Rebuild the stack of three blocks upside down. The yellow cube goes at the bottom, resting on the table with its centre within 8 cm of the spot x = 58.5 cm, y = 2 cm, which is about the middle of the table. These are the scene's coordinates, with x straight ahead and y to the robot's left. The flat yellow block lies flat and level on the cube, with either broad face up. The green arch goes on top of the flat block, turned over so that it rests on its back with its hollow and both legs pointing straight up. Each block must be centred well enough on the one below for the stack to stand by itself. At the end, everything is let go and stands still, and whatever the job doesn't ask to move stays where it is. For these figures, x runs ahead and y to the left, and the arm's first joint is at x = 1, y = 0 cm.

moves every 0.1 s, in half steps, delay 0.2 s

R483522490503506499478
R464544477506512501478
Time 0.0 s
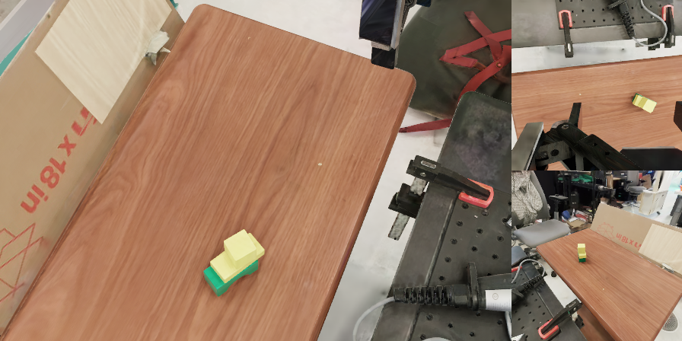C563 R535634351507597478454483413088e620529296

R457550473506516501481
R447562467506518501491
R442566464508522502500
R437570464508524502500
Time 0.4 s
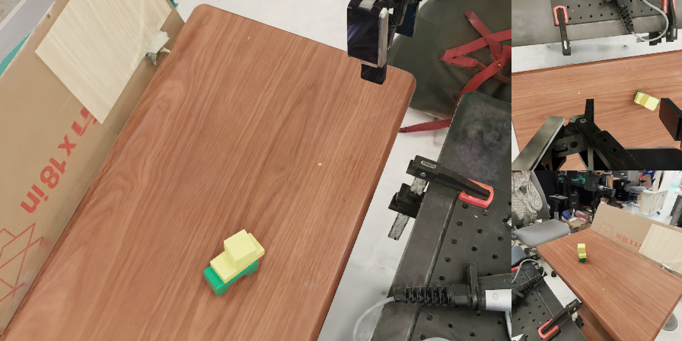C563 R532638350506598480452485414066e619529296

R451552473506518501500
R451554473506518501500
R446556473507522503500
R440564468509524504500
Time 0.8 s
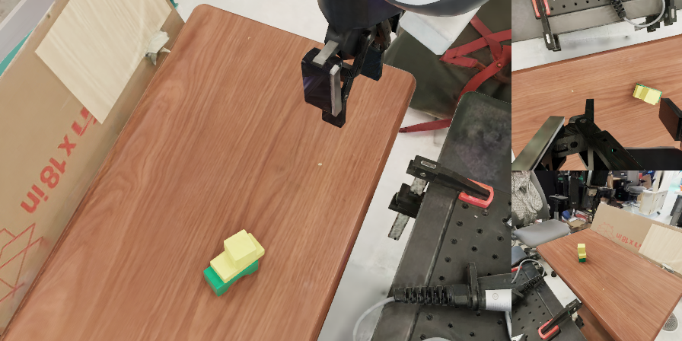C563 R524648344505598483444489418065e612530298

R452552471505518503500
R451554468506518501500
R446556470506522501500
R440564468508524502500
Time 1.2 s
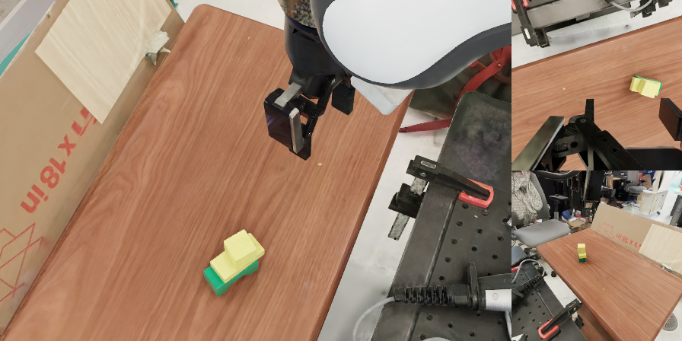C563 R517657340504599487437492423065e606531299

R452552475507518503500
R450556474508518502500
R447558475508520502500
R439564474511522501500
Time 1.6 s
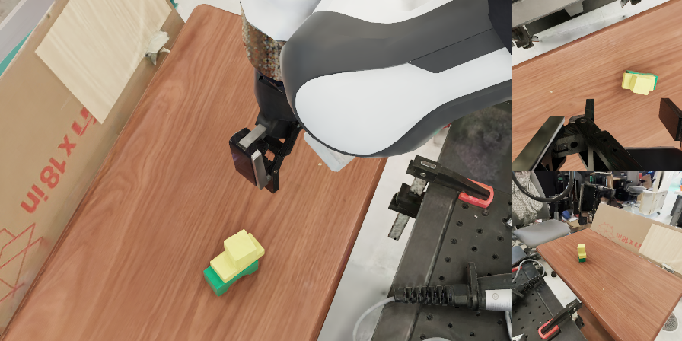C563 R511664335502599489431494428065e600532301

R449552481509516500500
R447558482509518500500
R447564486509518500500
R447566486511520501500
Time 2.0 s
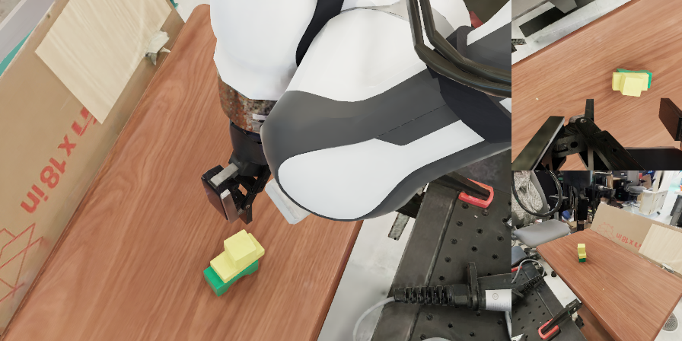C563 R504673330501600493424496435065e591535302

R452562489509516500500
R461556493508514502500
R469548501506510501500
R477540507506508501500
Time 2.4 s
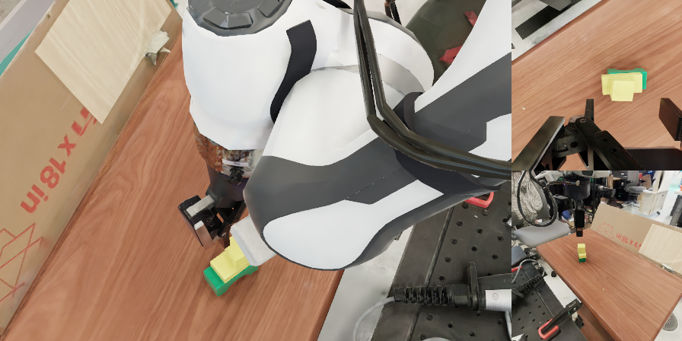C563 R500681327501600496419498441065e584538303

R481534509506506501500
R482528509505506503500
R483524508505504503500
R485522508504504502500
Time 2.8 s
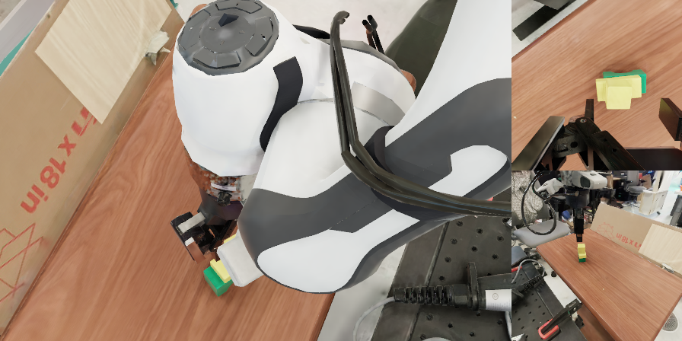C563 R497689326501600498417499445065e578542303

R485520508504504500500
R485520508504504500500
R485514508506504501500
R485510508
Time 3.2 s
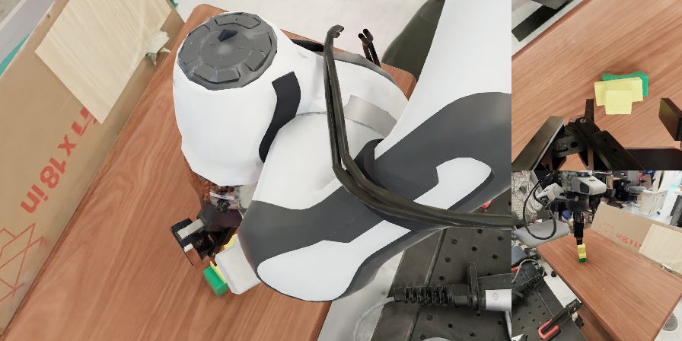C563 R497692326500600498416499446065e576543304

R487506509
R487502509
R489500510
R489500510
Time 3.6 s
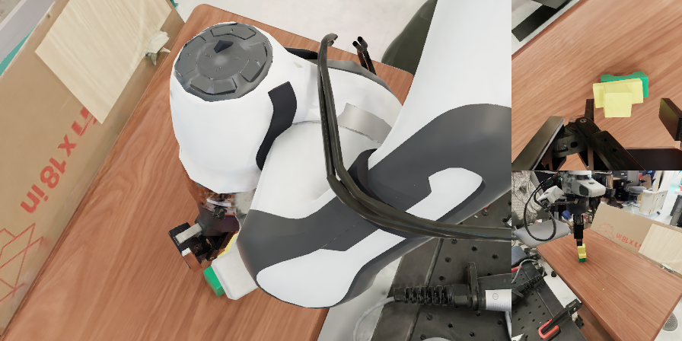C563 R497693325501600499415500447065e574544304

R491502509
R493502506
R496502503
hold
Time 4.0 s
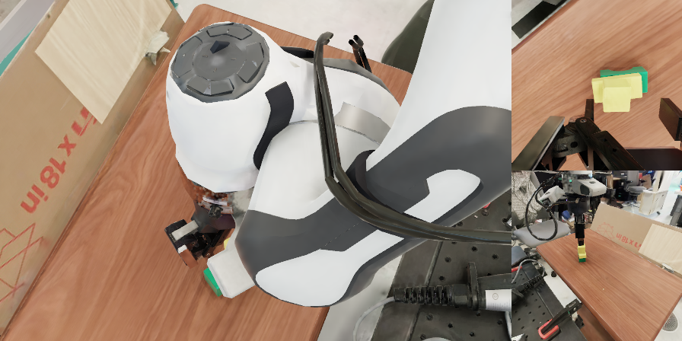C563 R495693327500600500415500447065e574545304

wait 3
R508518502
R514536502
R517546501
R518548500
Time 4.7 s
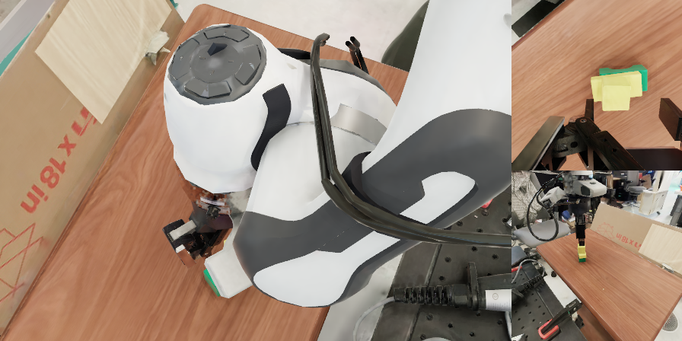C563 R495694327500600501415500447065e573545304

R516538499
R512526499
R509514500
R506506501
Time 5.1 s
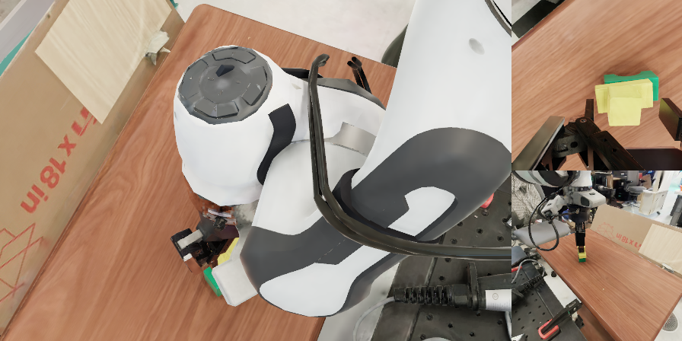C563 R496701327500600501415501448065e569548305

R504502500
R504500500
R504500500
R504500500
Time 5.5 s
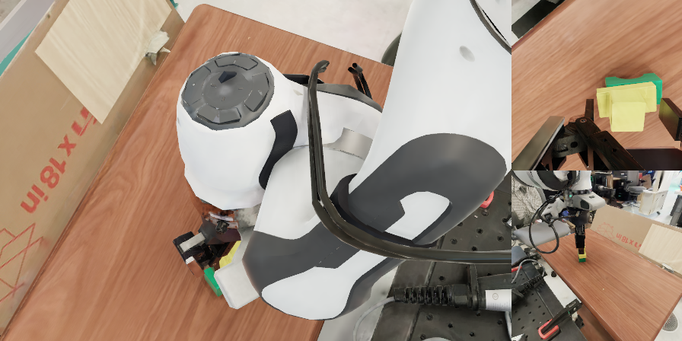C563 R497702327500600501415501448065e568549305

R504500500497498501460
R504500500497498501460
R504500500497498501460
R505500498497498501460
R504500495497498501460
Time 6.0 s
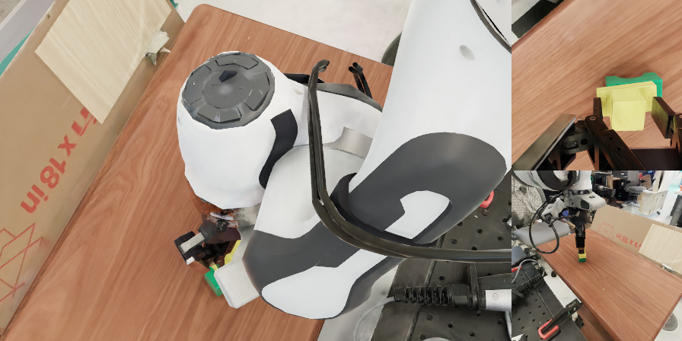C563 R497702327500600501415501448048e568549305

R503500493497498501466
R503498493498498499471
R503498493498500499471
R503498493498500499471
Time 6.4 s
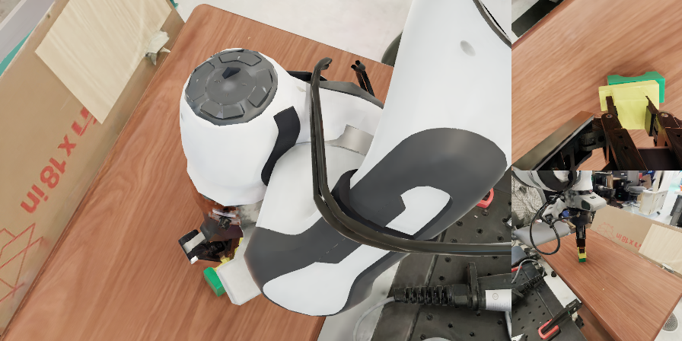C563 R497702328500600501415500447029e569549305

R503498493
R503498495
R504498495
R504498497
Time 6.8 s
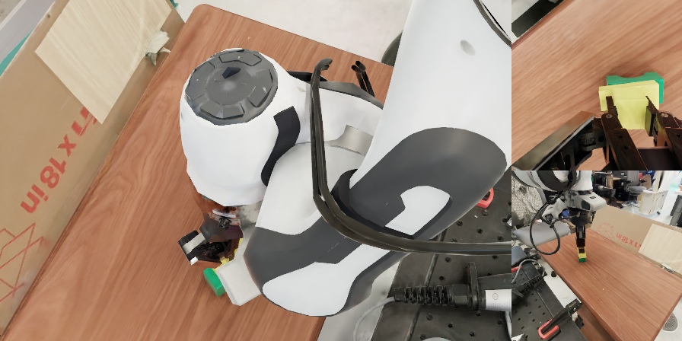C563 R497702328500600500415500447029e569549305

R494478517500492500490
R485456537500484500490
R471460562500476500490
R459470583501472498490
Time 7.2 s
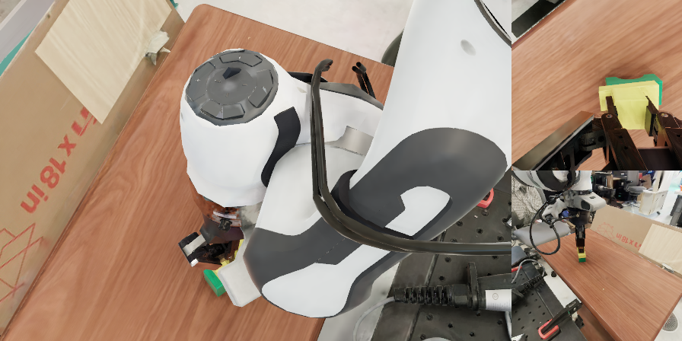C563 R497702328500600500417500445029e569549306

R450486593501468498490
R456498575501476498490
R454524571502474496490
R453542568502474496490
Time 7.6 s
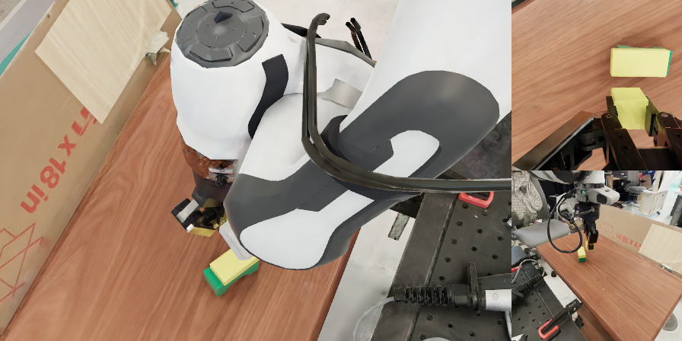C563 R493697337498600500425499434029e570549309

R450550569502472496490
R454548565502476496490
R462550553503480495490
R471548539503486495490
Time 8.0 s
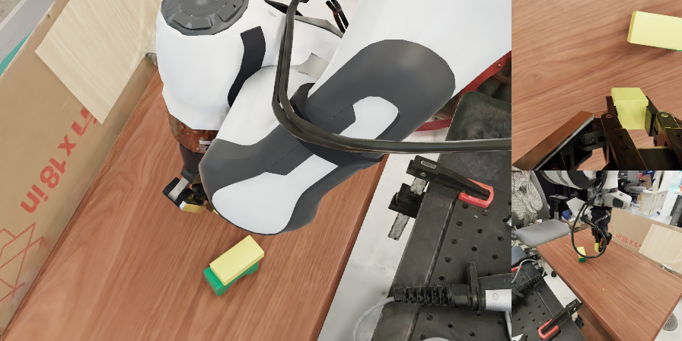C563 R489701345498600499434498425029e567553314

R476544528503488495490
R478538523504490497490
R480532524504492497490
R480528524505494498490
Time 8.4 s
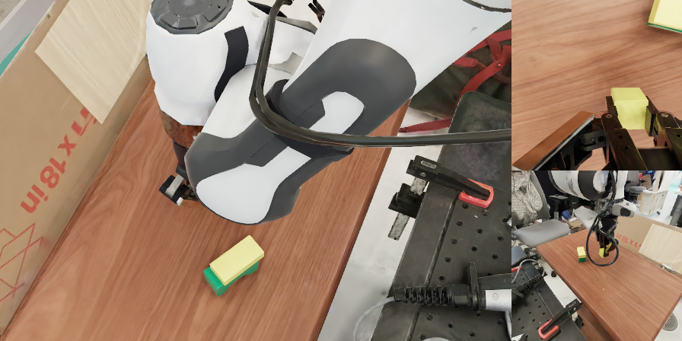C563 R487707349499600498439498421029e563559318

R479526526504494500490
R479526526504494500490
R479526526504494500490
R479520526504494500490
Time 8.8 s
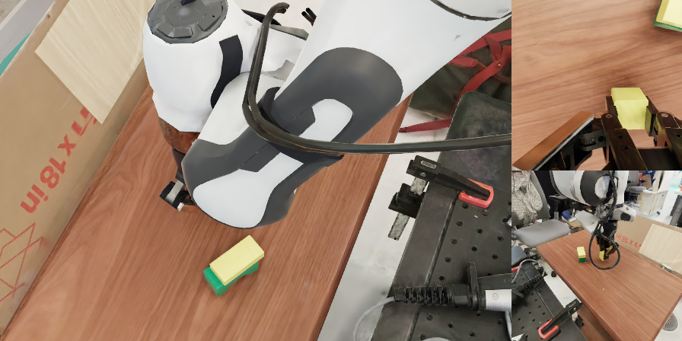C563 R487711349500600498440498420029e561561319

R480516524506496501490
R480510524506496501490
R481508522505498503490
R481506522505498503490
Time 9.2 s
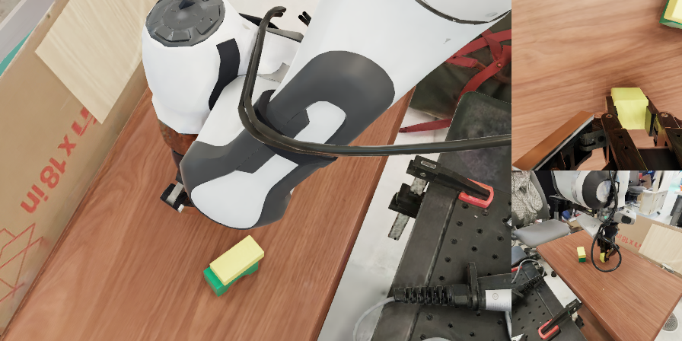C563 R487713350501600498441499419029e560563320

R481506522
R484508519
R490506513
R495506506
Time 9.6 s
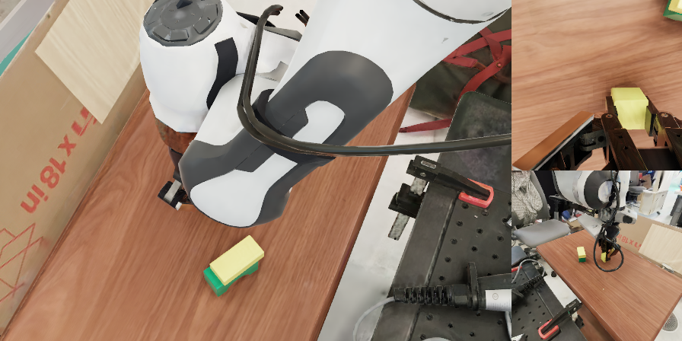C563 R485713351500600499442499418029e560564320

hold
hold
hold
hold
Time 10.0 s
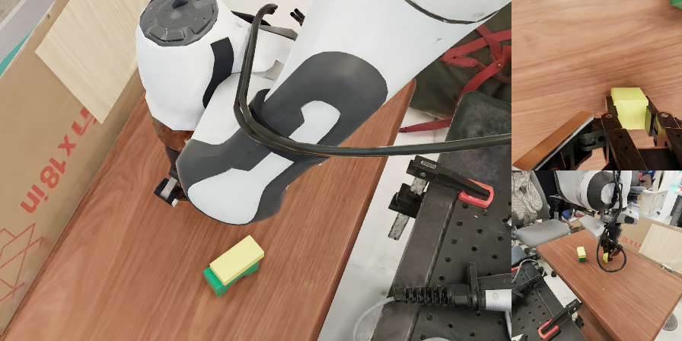C563 R484714353499600500443500418029e559565321

hold
R503500499501500498526
R503500499501500498526
R503500499501500498526
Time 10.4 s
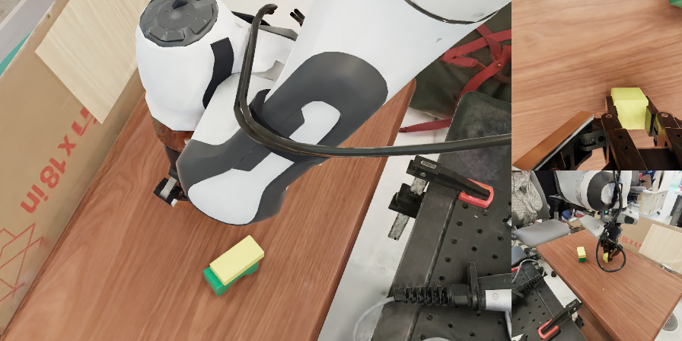C563 R484714353499600500442500418029e559565321

R501498498500500500518
R500496500500500500509
R500496500
R500496500
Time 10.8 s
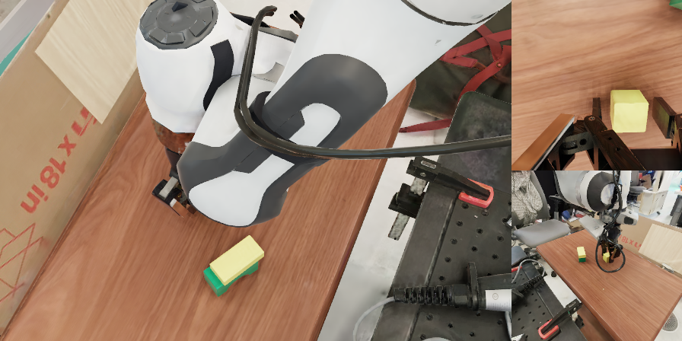C563 R484714352500600500442500419054e559565321

R500496500
R500496500
R501496503
R501496503
R502496501
R503464493500504500534
R507432486500508500534
R520420461498514499530
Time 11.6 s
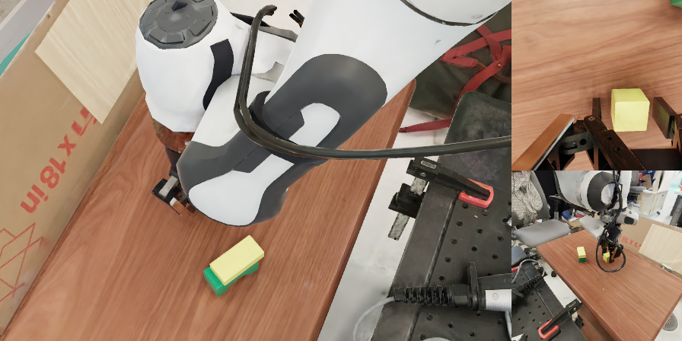C563 R484714353500600500442500419056e560565320

R539420436497520496521
R554430417495524496512
R566448407495524496500
R567462408495524496500
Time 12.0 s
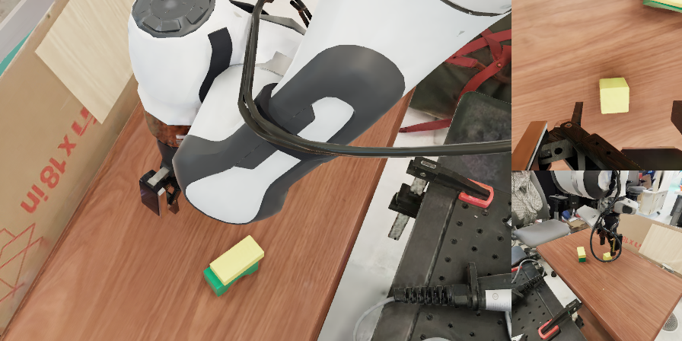C563 R483705349498600501437500423086e563559317

R565472418497522496500
R556478431499518497500
R543484456498514499500
R534496465500510500500
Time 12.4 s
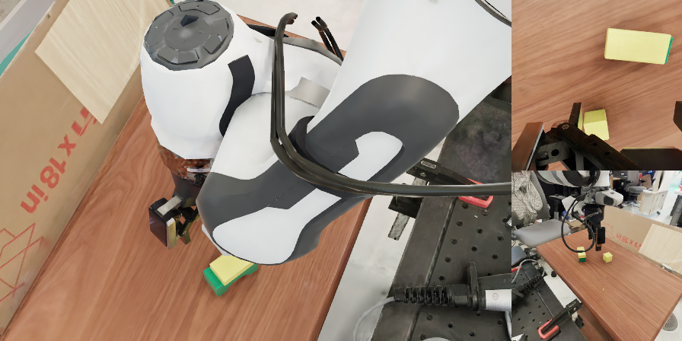C563 R489700337500600501429500430087e567552310

R530504474499510502500
R527510475499508502500
R524510476497508501500
R522508477497506501500
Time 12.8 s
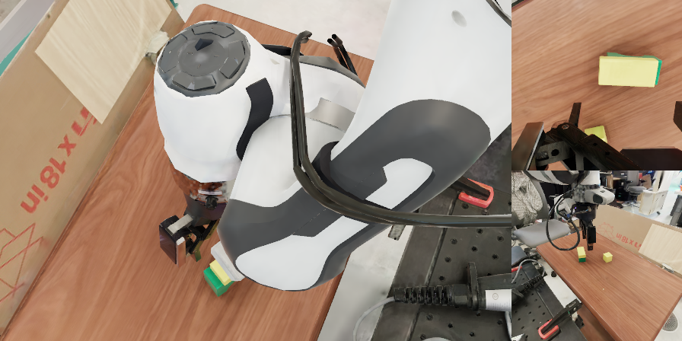C563 R493699332500600501425501434087e569549307

R519506478497506501500
R517506477499506502500
R517508477499506502500
R516506481
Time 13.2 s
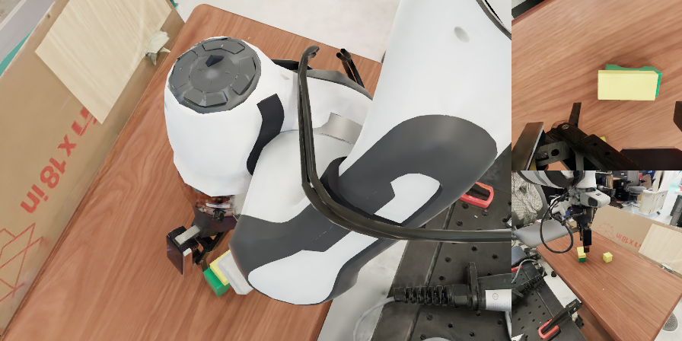C563 R494701329500600501424501436087e568549306

R513502486
R511500492
R511498496
R511498496
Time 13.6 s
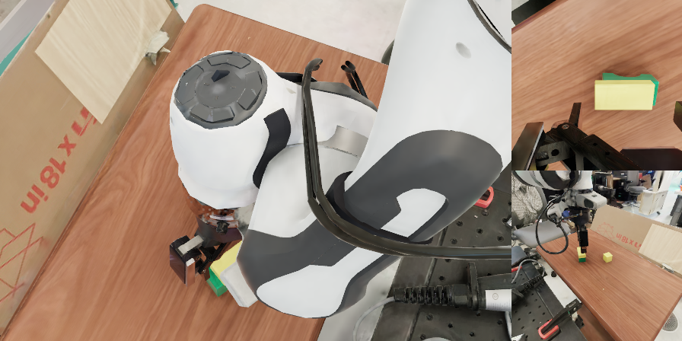C563 R495702327500600501423501437087e568549305

R509498495
R509498495
R507498494
R504496495
R501496498
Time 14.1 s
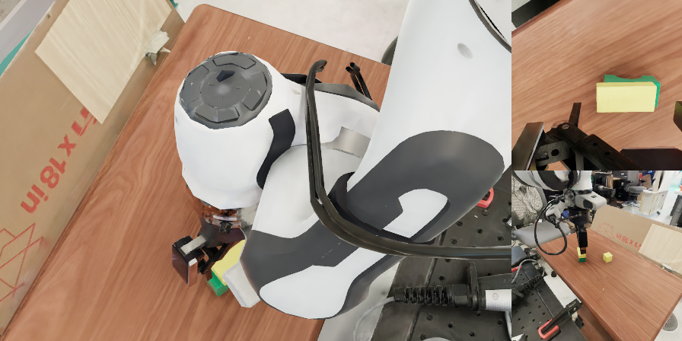C563 R496702327500600501422500438087e568549305

R500498500
hold
hold
hold
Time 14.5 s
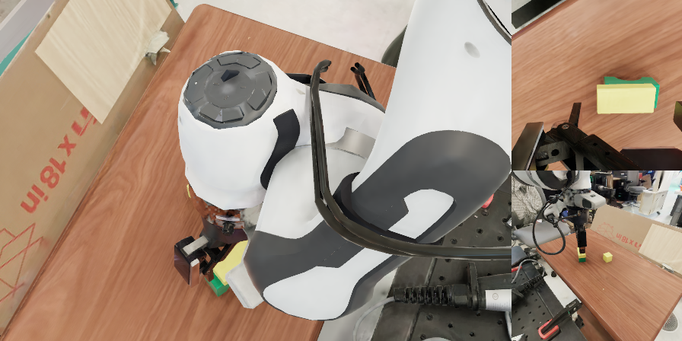C563 R496702326500600500422500438087e569549305

R498516499
R499528497
R497536496
R496542498
R494540499
R494534499
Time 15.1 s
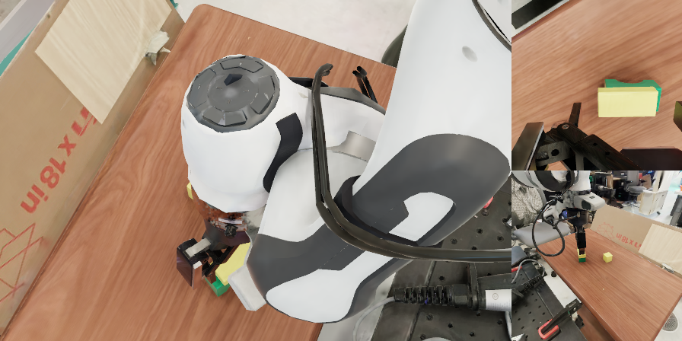C563 R497703326500600500422500438087e568549305

R491526500
R488520501
R488516501
R488516503
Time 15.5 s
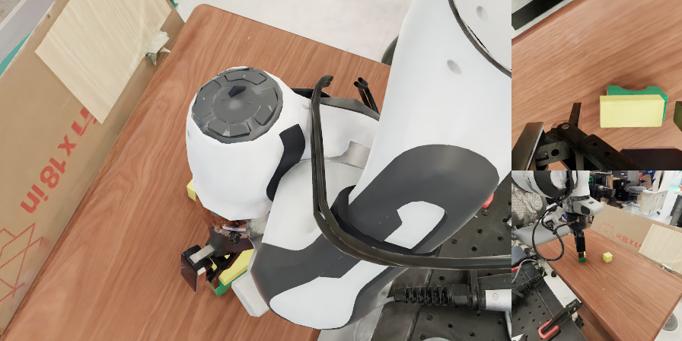C563 R498706326500600500422500438087e567551306

R488516501
R488516501
R488514501
R488510501
R490506502500500500460
R495502502500500500460
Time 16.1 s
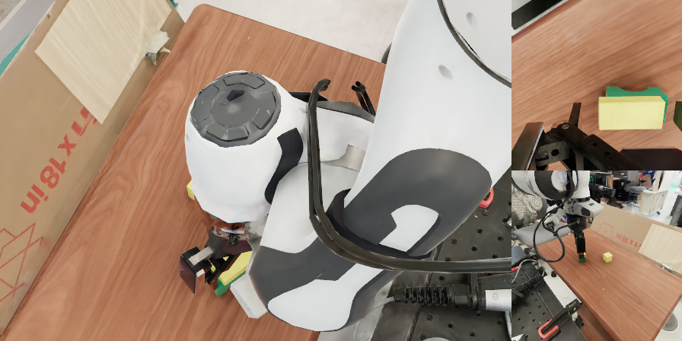C563 R497708326500600500422500438087e565552306

R497500501500500500460
R502498501500500500460
R503496499500500500460
R504498500498500499460
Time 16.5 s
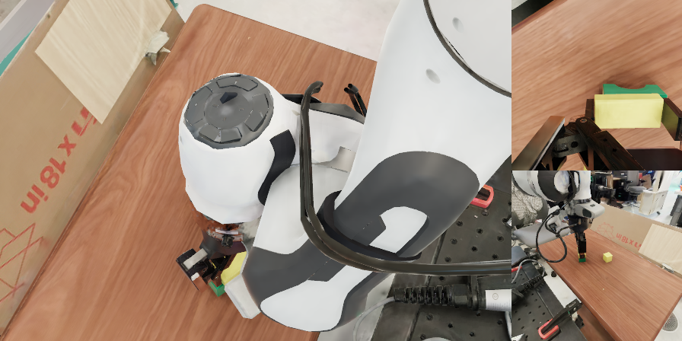C563 R496709326500600500422500437063e564553306

R504498500498500499460
R504498500498500499460
R504498500
R504498500
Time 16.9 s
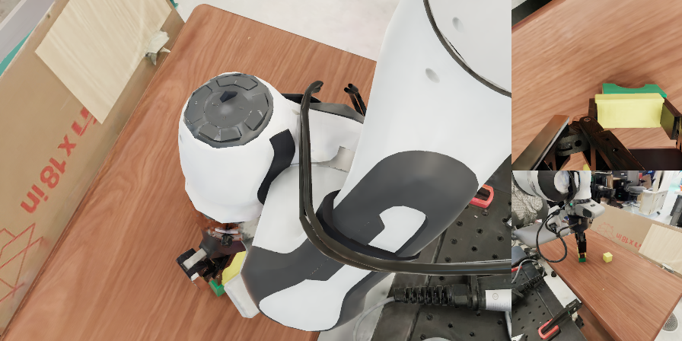C563 R496708326499600500422500437060e564553306

R504498500
R504498497
R499470506501494498490
R495440515501490498490
R483434541501482498490
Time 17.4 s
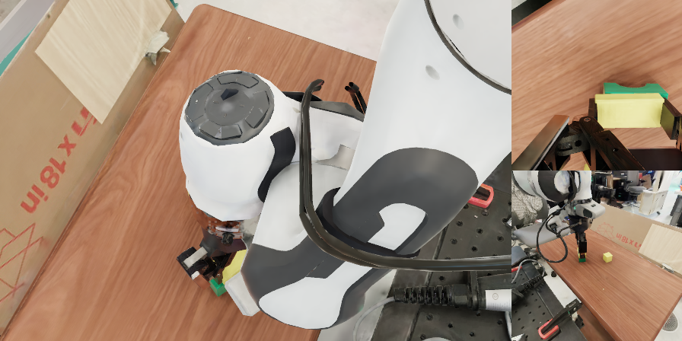C563 R496708327499600500422500437060e565553306

R474436565501478498490
R470450579501476498490
R466474586501476498490
R466490581501476498490
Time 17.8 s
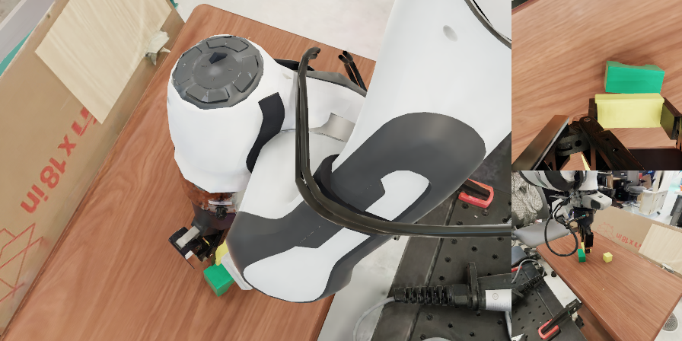C563 R493701332499600500428499431060e568551308

R467504571501478498490
R468512558502480496490
R473524543502484496490
R476530533502488496490
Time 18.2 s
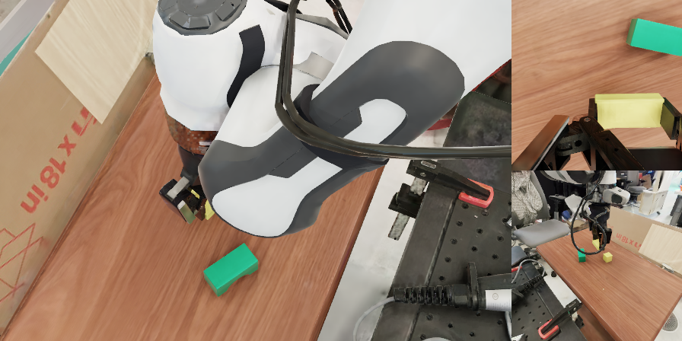C563 R489698344498600500435499424060e568551313

R480530524502490496490
R484528521502492496490
R484524519502494496490
R486520520502494496490
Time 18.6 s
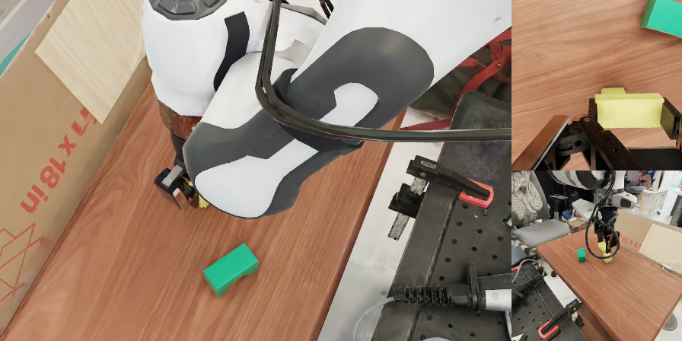C563 R487701349499600499440498420060e566555315

R486520520504494497490
R489518519504494497490
R491516515504496497490
R491512514
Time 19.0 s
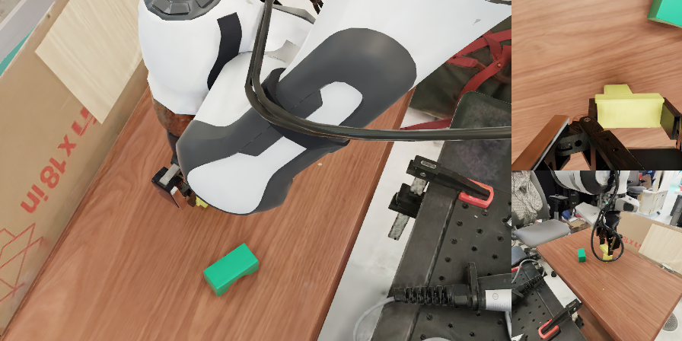C563 R486703350499600499441498419060e564557317

R492508512
R493504510
R494504508
R496504509
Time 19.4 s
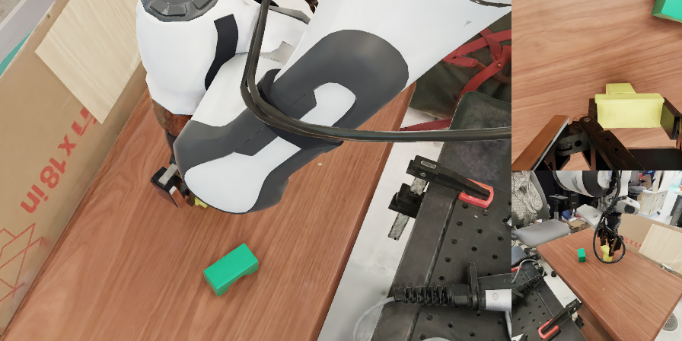C563 R485705351499600499441499419060e563559318

R497504507
R498504504
hold
hold
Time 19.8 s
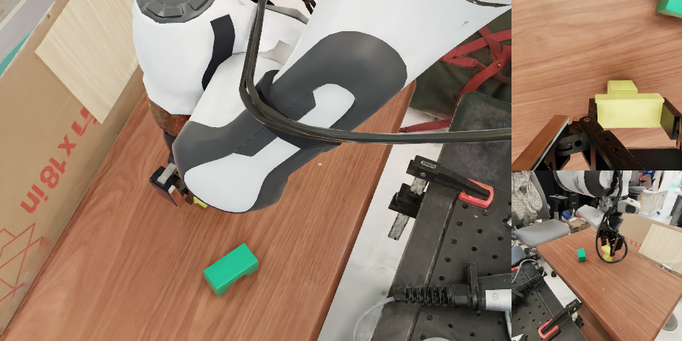C563 R485705352500600500443500418060e563559318

hold
hold
hold
hold
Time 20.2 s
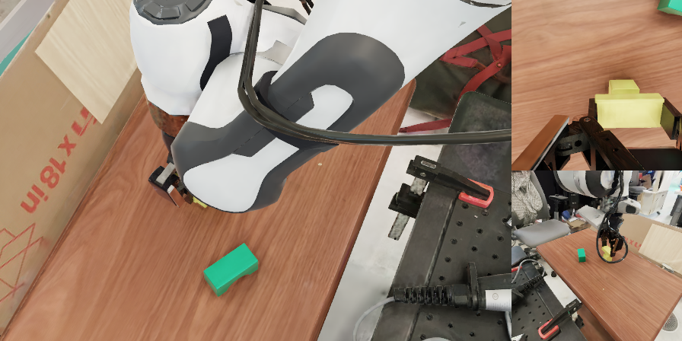C563 R485705352500600500443500418060e563560318

R501506498
R501514498
R501516498
R500518500
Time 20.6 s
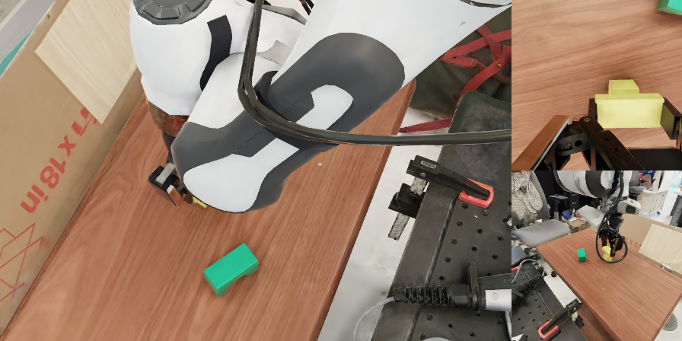C563 R485706352500600500442500418060e562560318

R497514501
R495512502
R495508502
R495504502
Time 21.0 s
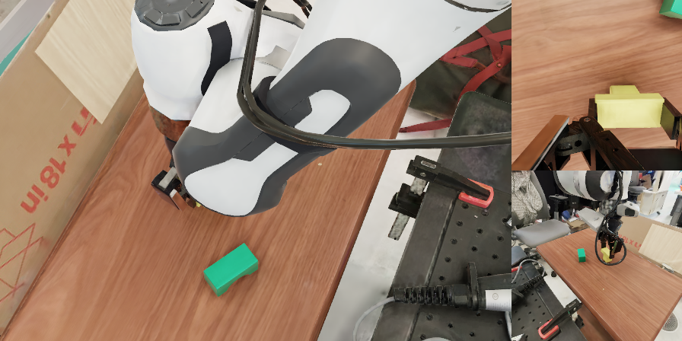C563 R485708352501600500442501418060e562561318

R495502502
R494502504
R495502502
R495502502
R495502502501498503528
R496502503501498503528
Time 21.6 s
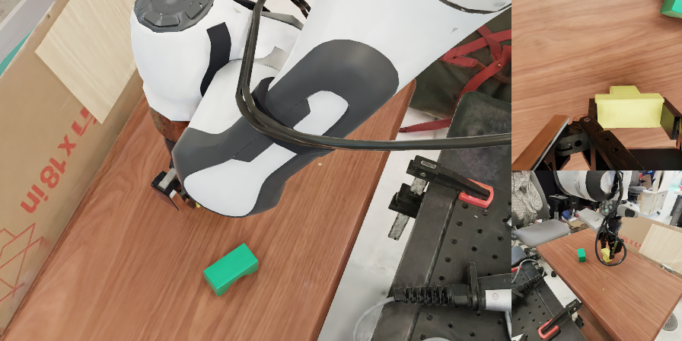C563 R485708352501600500442501418060e561561319

R497502501499498502528
R500502500499498502521
R500500500500500500512
hold
